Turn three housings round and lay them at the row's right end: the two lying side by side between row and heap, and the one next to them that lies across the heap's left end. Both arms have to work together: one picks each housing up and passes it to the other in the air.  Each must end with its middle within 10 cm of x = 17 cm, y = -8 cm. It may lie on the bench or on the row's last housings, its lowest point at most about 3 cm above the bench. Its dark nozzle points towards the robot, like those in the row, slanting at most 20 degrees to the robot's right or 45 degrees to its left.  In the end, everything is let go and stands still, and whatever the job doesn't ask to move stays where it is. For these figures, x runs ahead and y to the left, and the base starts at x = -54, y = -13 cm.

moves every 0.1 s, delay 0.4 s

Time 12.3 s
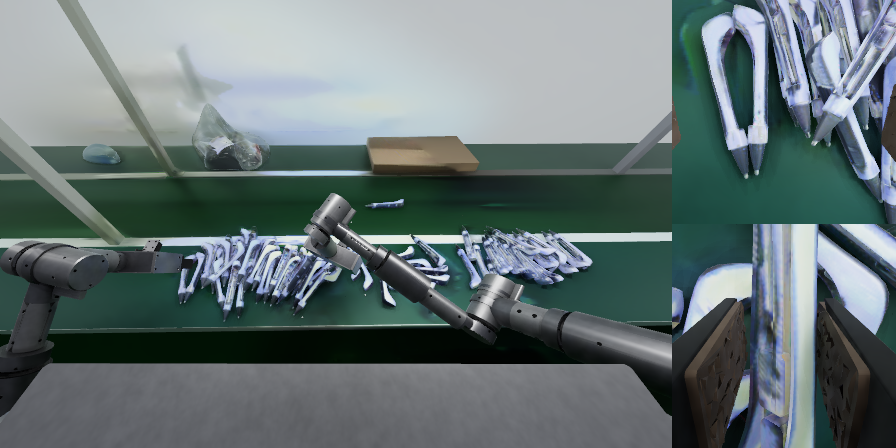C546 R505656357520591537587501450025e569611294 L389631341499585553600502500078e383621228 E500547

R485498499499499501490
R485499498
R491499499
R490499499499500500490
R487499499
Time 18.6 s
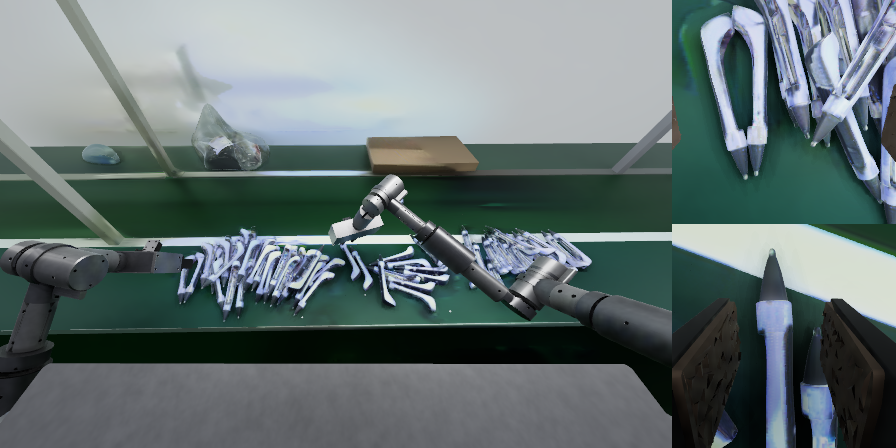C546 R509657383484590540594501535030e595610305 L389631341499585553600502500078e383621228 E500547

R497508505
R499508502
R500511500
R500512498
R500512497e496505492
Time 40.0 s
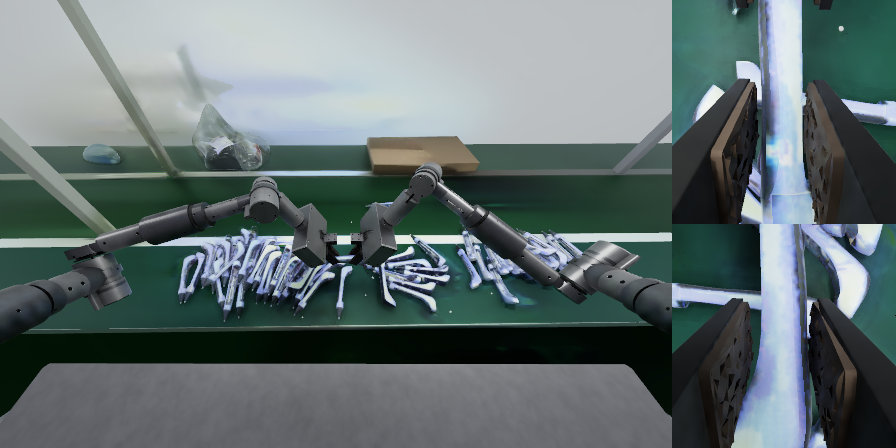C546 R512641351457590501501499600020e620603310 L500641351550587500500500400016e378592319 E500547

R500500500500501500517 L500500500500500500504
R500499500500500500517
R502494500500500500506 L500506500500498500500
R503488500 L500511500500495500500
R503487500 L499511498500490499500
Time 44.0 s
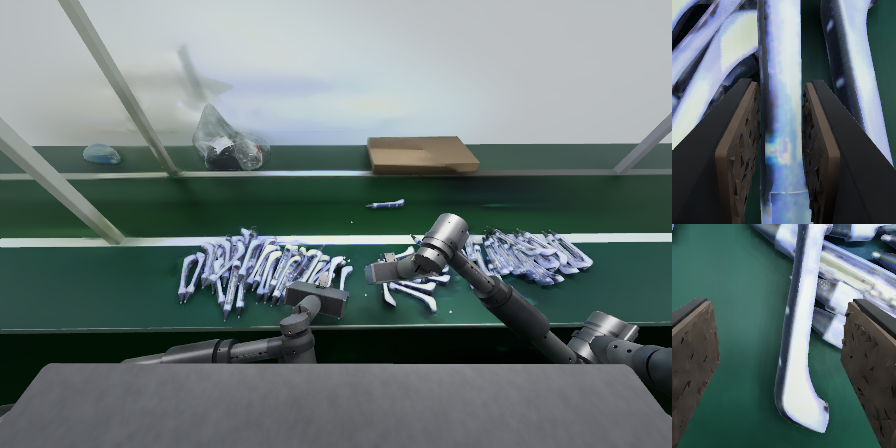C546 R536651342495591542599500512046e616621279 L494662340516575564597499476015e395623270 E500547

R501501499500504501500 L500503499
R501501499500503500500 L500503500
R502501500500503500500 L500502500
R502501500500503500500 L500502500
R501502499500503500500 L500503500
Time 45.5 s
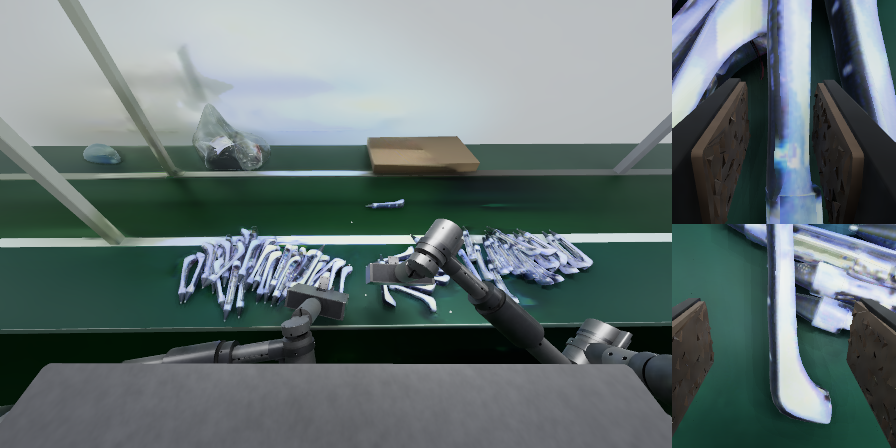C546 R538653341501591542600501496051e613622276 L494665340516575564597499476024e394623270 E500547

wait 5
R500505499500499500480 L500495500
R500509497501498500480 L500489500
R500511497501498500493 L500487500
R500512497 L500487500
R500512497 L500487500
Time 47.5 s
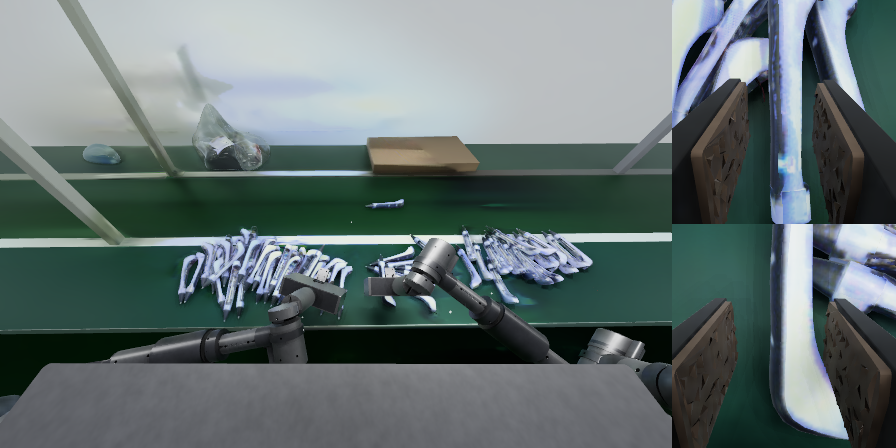C546 R537663339499590543600501500032e617623271 L493656340522577560594501465023e391622274 E500547

hold
hold
R501499501
R502498502499500499500
R502498502
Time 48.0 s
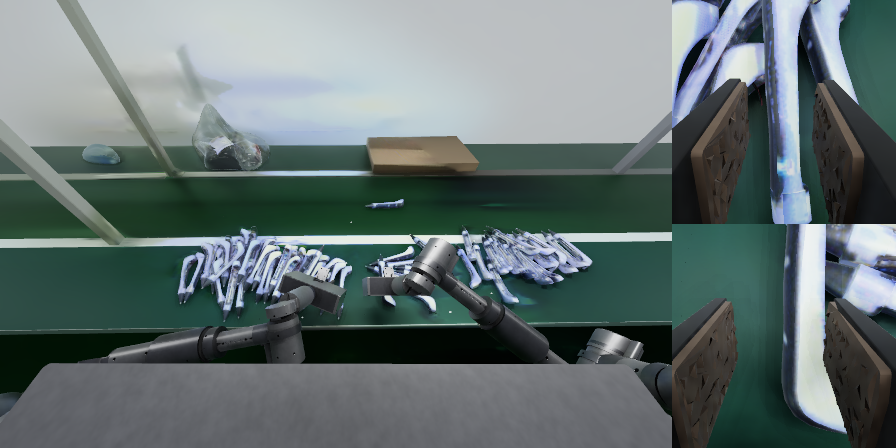C546 R536662339497590544600503501032e617623271 L494655340523577560593501462023e390621275 E500547

R502498502499501499500
R502499502
R501498502
R502498502499501499500
R502499502
R501500502
R502501502
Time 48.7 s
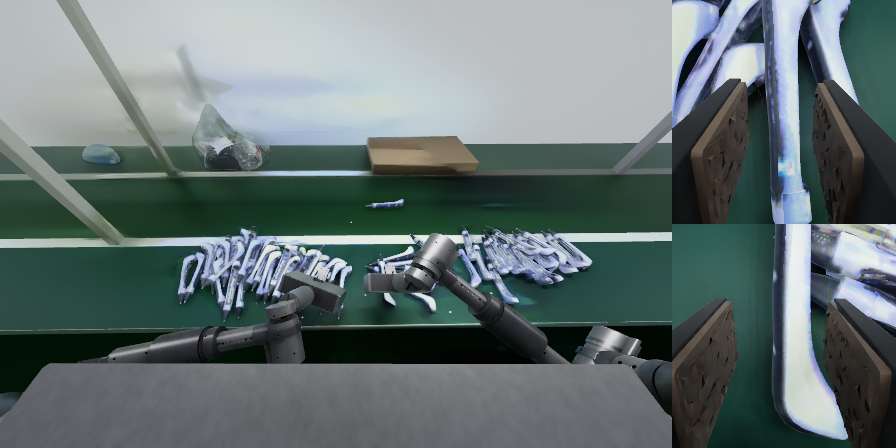C546 R537661340499590543600501500032e616623272 L494655340523577560593501462023e390621275 E500547

R502500502
R501501501
R500503500
R500504500
R500503500
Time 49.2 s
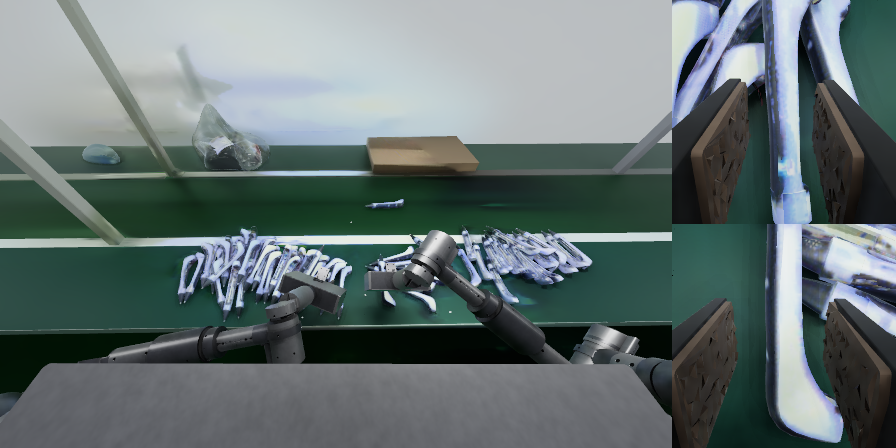C546 R538661341500591542600501499032e616623273 L494655340523577560593501462023e390621275 E500547

R500502500
R500503500
R500503500
R500503500
R500504500
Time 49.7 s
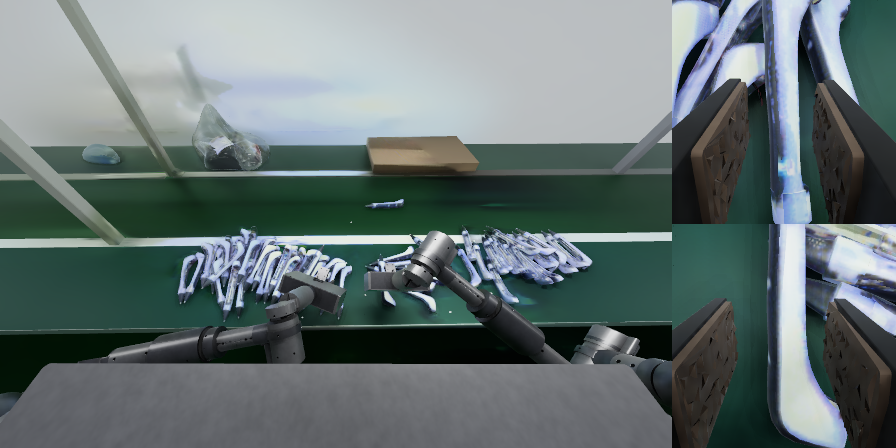C546 R538662341499591542600501499032e616623273 L494655340523577560593501462023e390621275 E500547

R500503500
R500502499
R500503499
R500503499
R500503499
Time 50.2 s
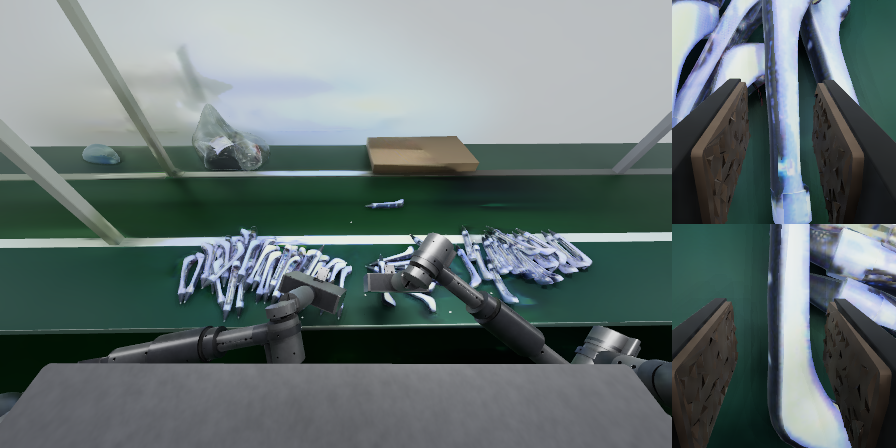C546 R537663341499591542600501500032e616623272 L494655340523577560593501462023e390621275 E500547

R500503500
R500503499
R500503499
R500503499
R500503499
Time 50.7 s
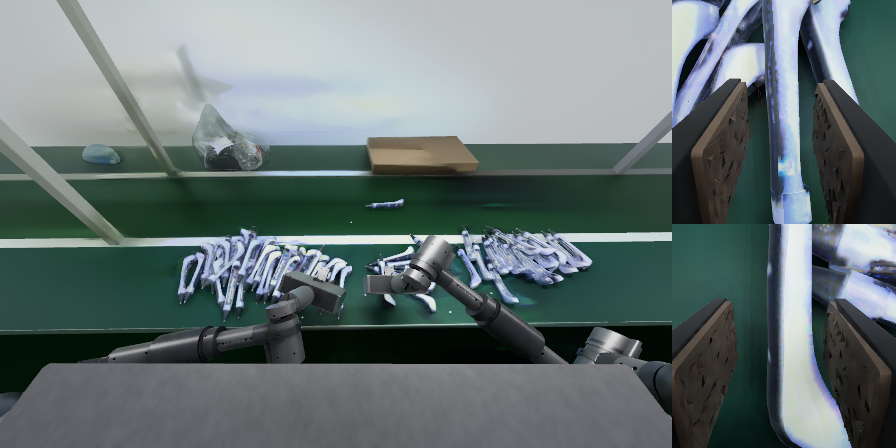C546 R537665340499591542600501500032e616623272 L494655340523577560593501462023e390621275 E500547

R500502499
hold
hold
hold
hold
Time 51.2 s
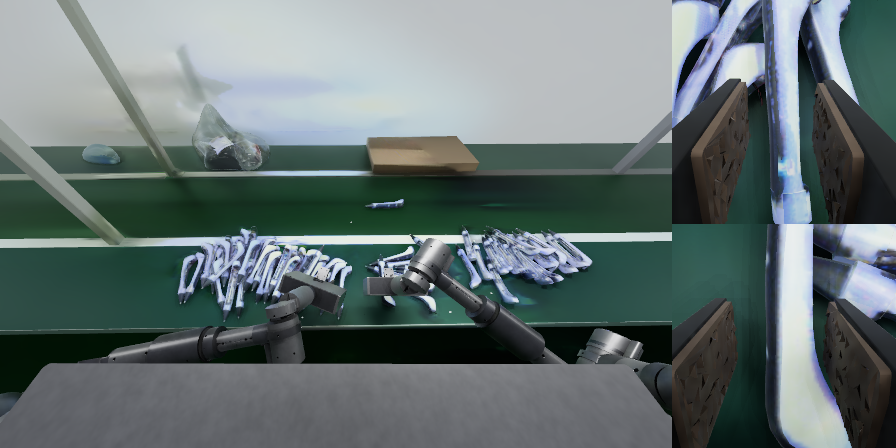C546 R537666340499591542600501500032e617623271 L494655340523577560593501462023e390621275 E500547

R501500500501499500481
R501501500501499500481
R501501500500500500493 L500497501500504500500
R500500500500500500494 L500495503499508501500
R500500500500500500494 L500495504499510501500
R500500500500500500494 L501494504499510501500
R500494500500500500504 L500494504499508501505
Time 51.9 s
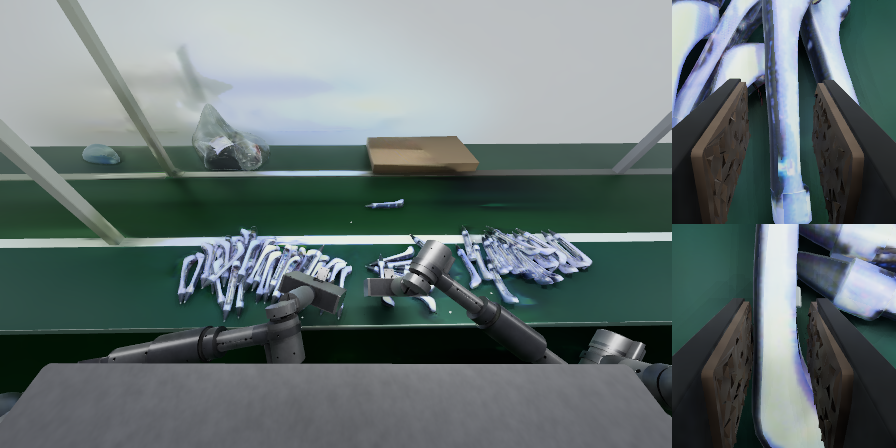C546 R538667340499590543600501500019e617623271 L494655340524577559592501461023e390621275 E500547

R501488500 L500494504500507501505
R501490501 L500496503500506501500
R499490501 L500497502499506501500
R498487501 L500496503499507501500
R498488501 L500496503500506500500
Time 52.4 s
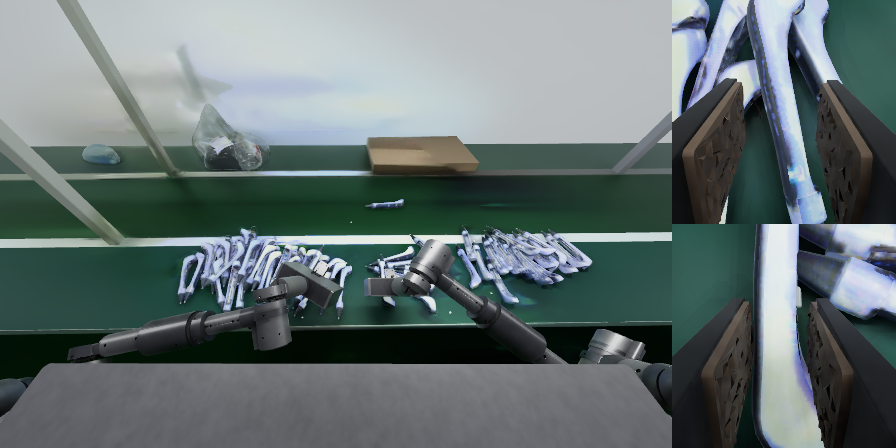C546 R538666340500591542600500499019e617623271 L494653342532579553584502446027e385619281 E500547

R496491502500494500500 L500495503500507500500
R493490503500488500500 L500495503499509501500
R491491503499485500500 L500494504499509501505
R491493505499483499500 L500494504499509501505
R490493505499483499500 L500494504499509502500
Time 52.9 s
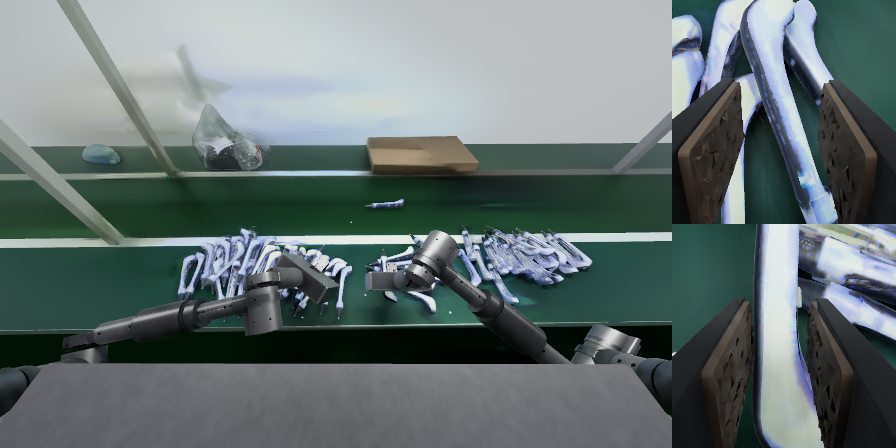C546 R538660340500591542600500501019e616623274 L494651343537580548577503436028e381616285 E500547

R490493505499483499500 L500493504499509501500
R490494506499483499500 L501493504499510501500
R490494506499483499500 L500494504499510501500
R489493505499483499500 L500492504500509501506
R489493505499483499500 L500491504500509501506
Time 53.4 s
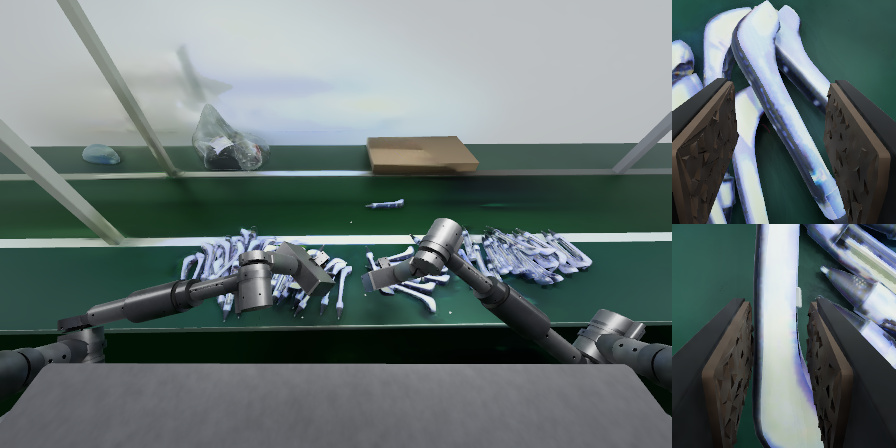C546 R532655342488591539595499531019e620620280 L494648344543581539564503423032e377612292 E500547

R490493505499483499500 L501491504499510501500
R490492506499483499500 L500491505499510501500
R490492505499483499500 L500490505499509501500
R490492505499483499500 L500490504499509501500
R490492505499483499500 L500490504499509501505e501492511
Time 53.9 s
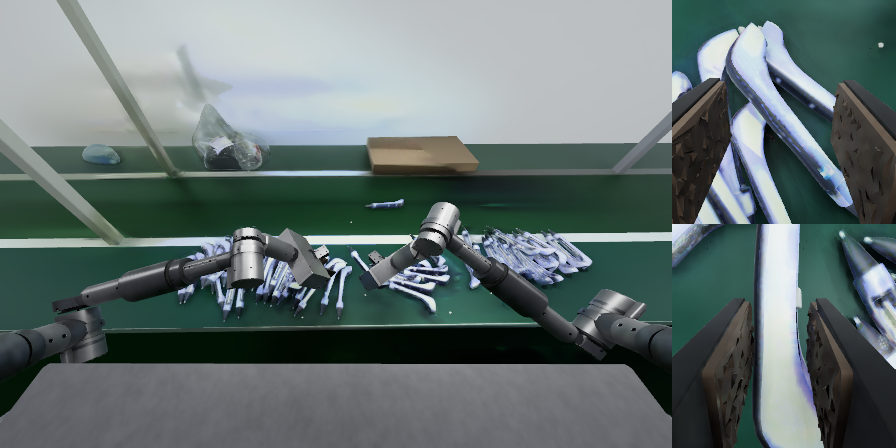C546 R527652344478592531579498561019e622616289 L494644346548583529548503413038e374607300 E500547

R490492505499483499500 L500491504499509501505e502492511
R490492505499483499500 L501491503499509501500
R490492504499482499500 L501490503499510501500
R490492505499482499500 L500490504499510501500
R490492505499483499500 L500490505500509501500
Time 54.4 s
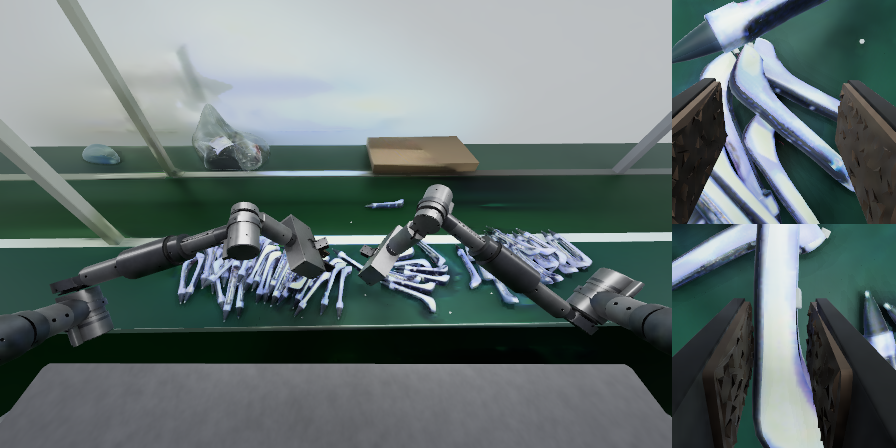C546 R521648346471593521555498583019e621611299 L495639348551584519532502405042e373601307 E500547

R490492505499483499500 L500491504500509501505
R490492504499483499500 L501491503499509501505
R489491505499483499500 L500490504499509502500
R489491505499483499500 L500490504499510501500
R494495503499491499500 L501494503499506500500
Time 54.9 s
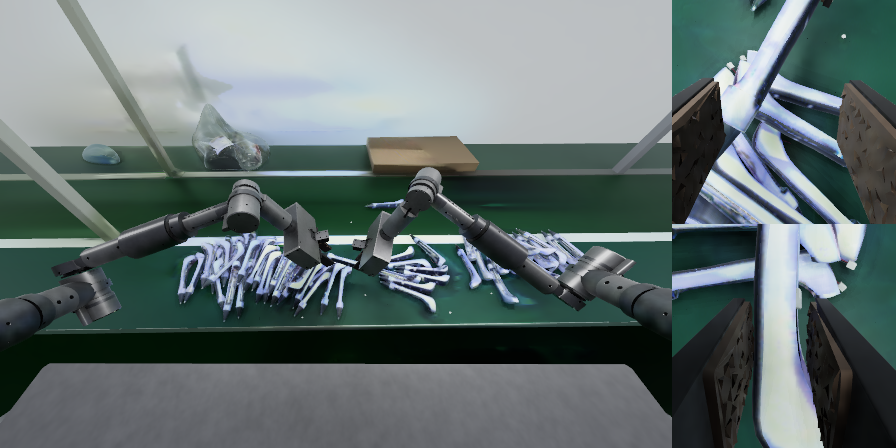C546 R516644349468594510524498597019e618605308 L495635349552585508514501401044e374596313 E500547

R498498500 L500498501
hold
hold
hold
L503505500500500501488
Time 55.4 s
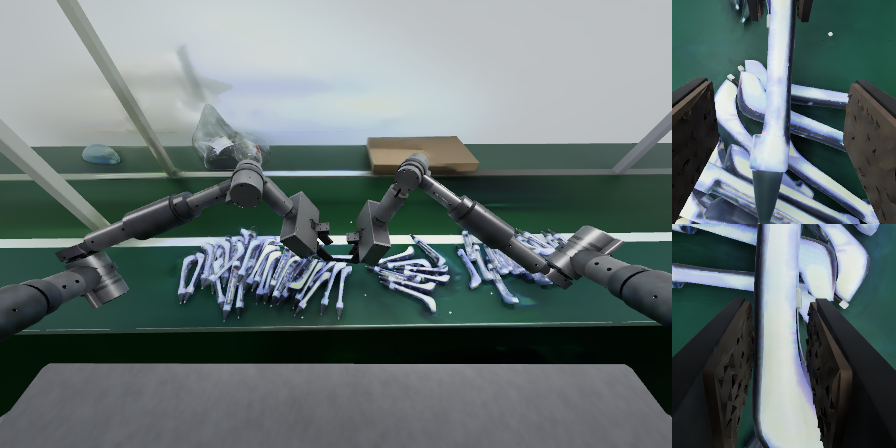C546 R513641352469595501500499600019e614600316 L495631351551586500500500400047e376591318 E500547

L506511500500501501488
L507512501500502500500
L506512501500502500500
L504508500
Re497505495 L505509499500501500493
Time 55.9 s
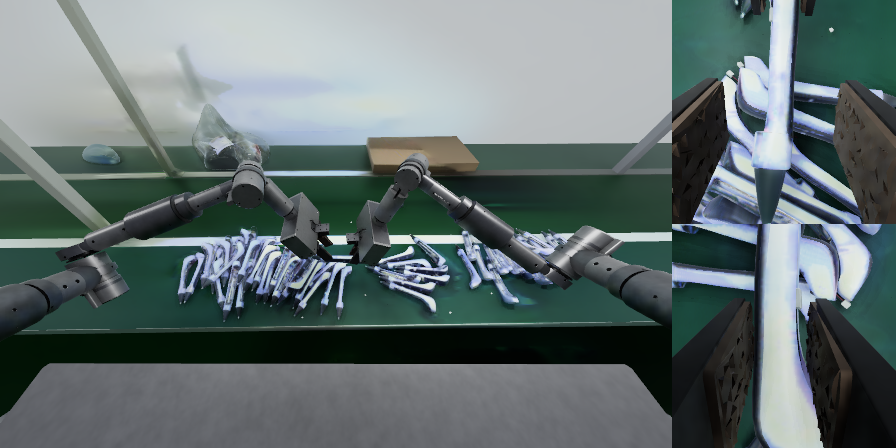C546 R513641351469595501500499600019e614600316 L495632351550587500500500400038e376591319 E500547

Re496506494 L507511499500501500493
L507512500
L507512500
L504507499500500500480
L502502499500500500480
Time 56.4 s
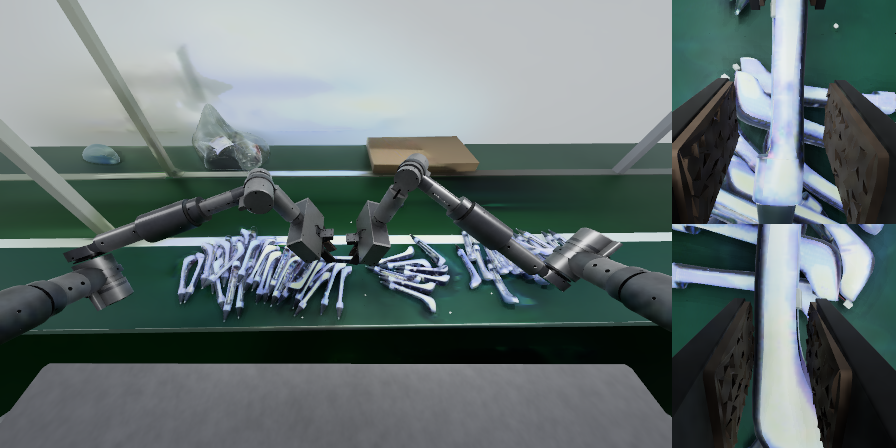C546 R512641351469595501500499600019e613600315 L497637352549587499498500400032e378592319 E500547

L500500500500500500493
L500500500500500500494
L500500500500500500494
L500499500500500500495
R500500501500500500518 L500499500500500500505
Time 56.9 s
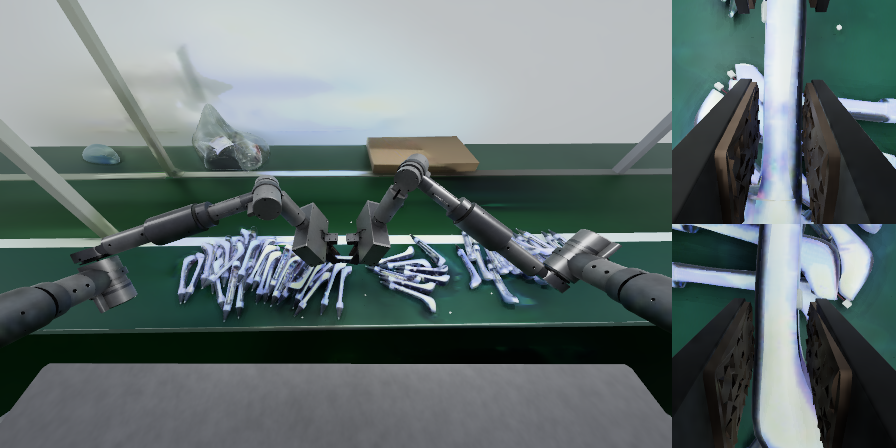C546 R513641351469595501500499600019e613601314 L500641351549587499496501400015e381593318 E500547

R500499500500500500518
R502494500500500500506 L500506500500497500500
R503488500 L500512500500495500500
R504486500 L502511499500491500500
R503486500e497501499 L505509498500486500500
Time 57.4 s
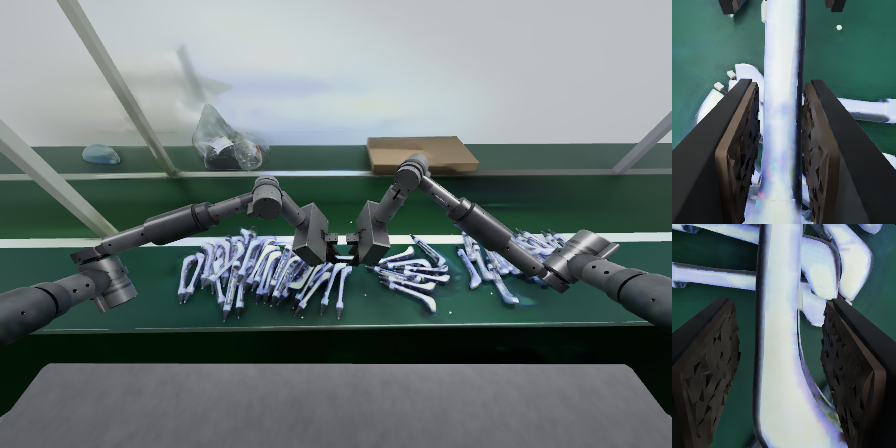C546 R513641351469595501500499600033e613601314 L500641351549587499496501400015e381594318 E500547

R505492501e499504496 L507508497501484500500
R508498502 L507507496501483500500
R508500501 L507507495500483499500
R508499501 L507507495500483499500
R509499501 L508507495500483500500
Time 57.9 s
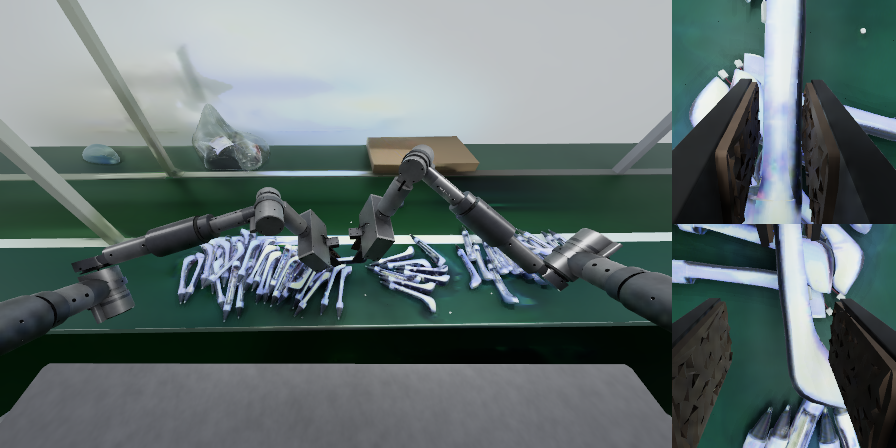C546 R514636352469595501501500600036e613600315 L501646352548587508515501401015e381598314 E500547

R508500501 L508507495500483500500
R508499500 L508506495500483500500
R508499501 L507506496500483500500
R508499501500500500505 L508507495500483500500e523514482
R508499501500500500505 L507507495500483500500e524513482
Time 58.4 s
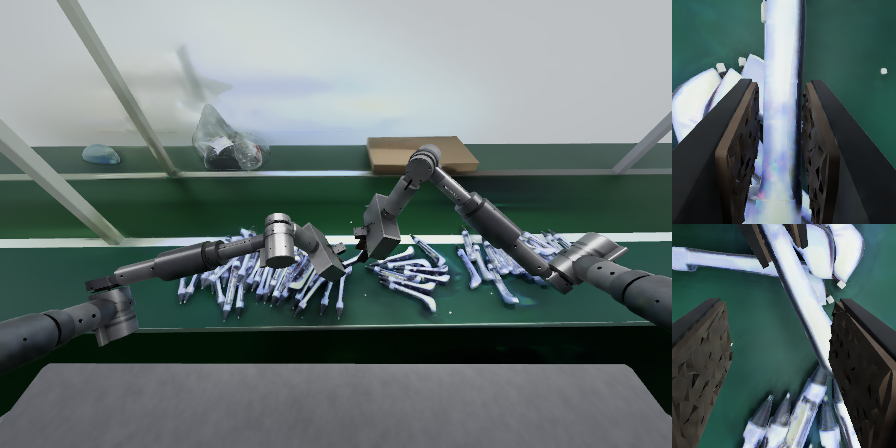C546 R518635351469595500500500600036e615601314 L505650350544586524547501412015e387605307 E500547

R508499501 L507506495500483500500
R509500501 L508507495500483500500
R509500500 L508507495500482500500
R508499500 L507506495500483500500
R508499501 L507506496500483501500
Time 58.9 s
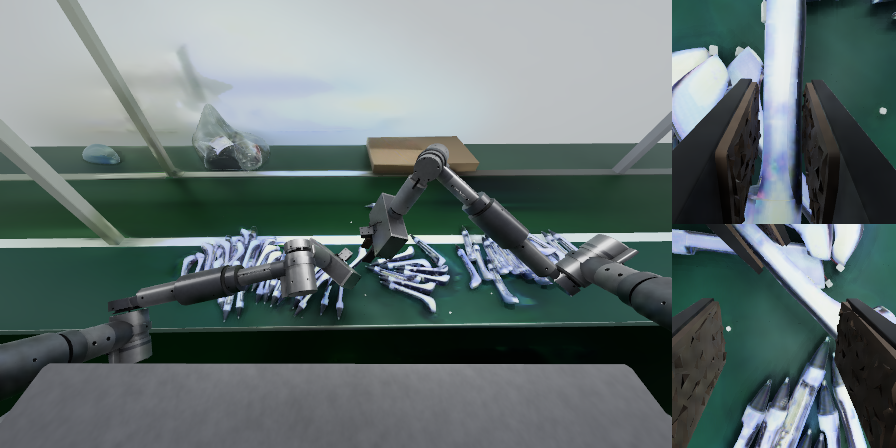C546 R522635352469595500500500600041e618601313 L509653348535586537573500432015e397612299 E500547

R508499501 L507507496500483501500
R508499501500500500505 L507508496500486500500
R508499501500500500505 L506509496500490500500
R508499501 L503510498500495500500
R509499501 L502512499e498498505
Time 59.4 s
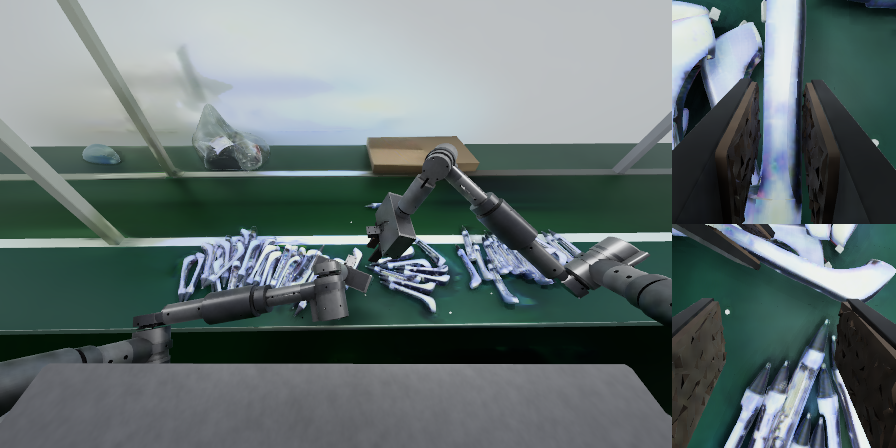C546 R526635352469595500500500600041e621601312 L512657346520586546592500461015e410615293 E500547

R508500501 L500513499e495498507
R508500501e504503495 L500512500
R505499500 L500513501
L500513500
L500507500500500500514
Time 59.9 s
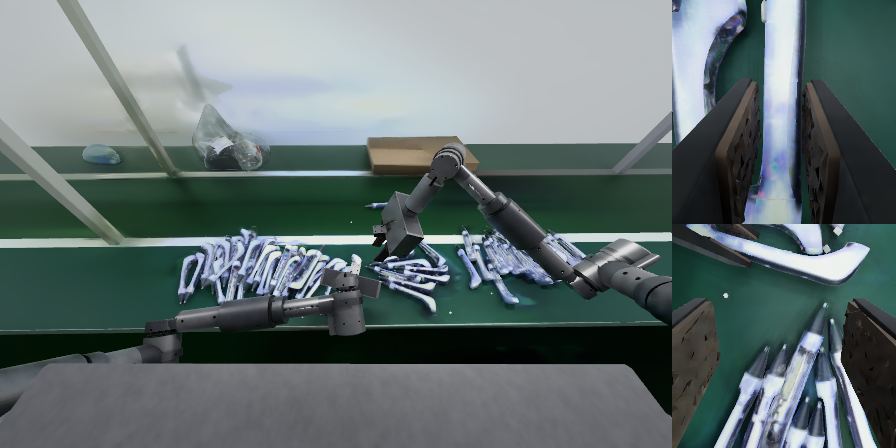C546 R530634352469595500500500600046e624601311 L514663344514587548596500472015e416615290 E500547

L499502500500500500508e497498504
hold
hold
hold
hold
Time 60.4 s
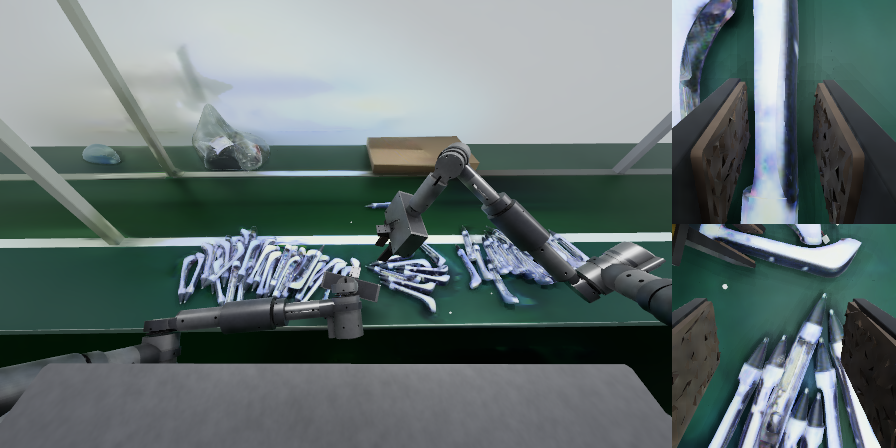C546 R532634352469595500500500600046e625601310 L514668344514586548596500472024e415615291 E500547

hold
R500490500 L500485500
R500480500 L500470500
R500476501 L496464500501500500513
R500475501 L492461500500500500513
R500475500 L488459501500500500524
R500476500 L486459501500500500520
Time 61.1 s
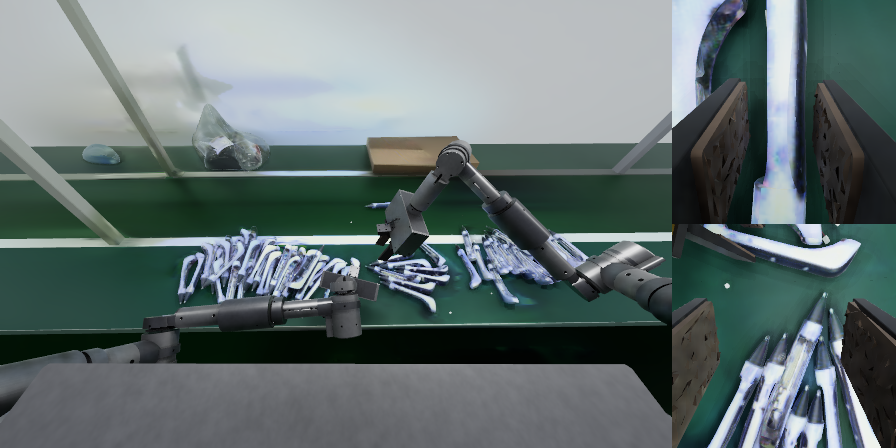C546 R532633352469595500500500600046e625601310 L514667344514587548596500473023e415614292 E500547

R500476500 L485458500500500500526e496493514
R500476500 L486459500500500500521e498492515
R499486500 L492475501501500500506
R499497501 L498494501
hold
